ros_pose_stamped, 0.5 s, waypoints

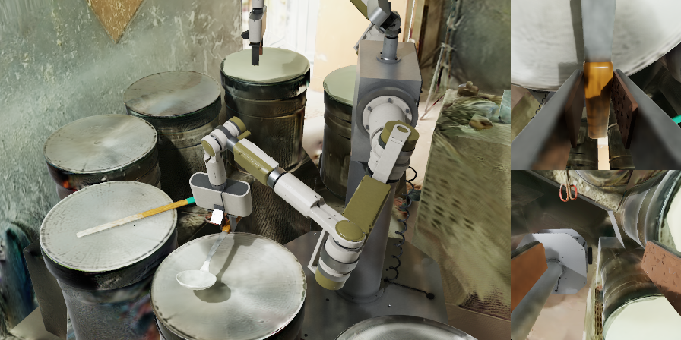R 426 -377 1093, 1 -1 -100, -1 -100 1, 84. L 395 432 970, -6 -25 -97, 97 -23 -1, 22. Camera 163 1613 1967, 11 -82 -56, -99 -13 0
right_pose: {position: {x: 0.4264, y: -0.3767, z: 1.0927}, orientation: {x: 1.000, y: -0.007, z: 0.006, w: 0.003}}
right_gripper: {position: 0.0840}
left_pose: {position: {x: 0.3950, y: 0.4319, z: 0.9702}, orientation: {x: 0.776, y: 0.617, z: -0.104, w: 0.079}}
left_gripper: {position: 0.0218}

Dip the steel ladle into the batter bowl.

right_pose: {position: {x: 0.4264, y: -0.3765, z: 1.0927}, orientation: {x: 1.000, y: -0.007, z: 0.007, w: 0.003}}
left_pose: {position: {x: 0.2422, y: 0.5191, z: 1.0139}, orientation: {x: 0.690, y: 0.683, z: -0.236, w: 0.037}}
left_gripper: {position: 0.0000}
